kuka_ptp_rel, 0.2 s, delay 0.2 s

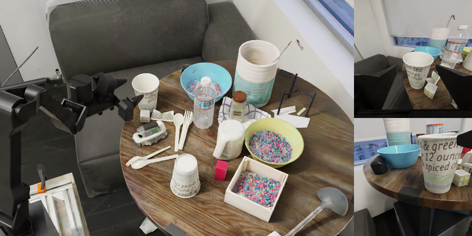R joints 40 115 46 57 23 5, 424 271 112, 94 28 -17, 28 -96 -1, 86. Camera 202 -591 989, 26 60 -76, 92 -40 0

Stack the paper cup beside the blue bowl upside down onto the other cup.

PTP_REL {A1 -0.87, A2 9.46, A3 5.76, A4 8.04, A5 0.26, A6 -1.52}
GRIP(85.8)
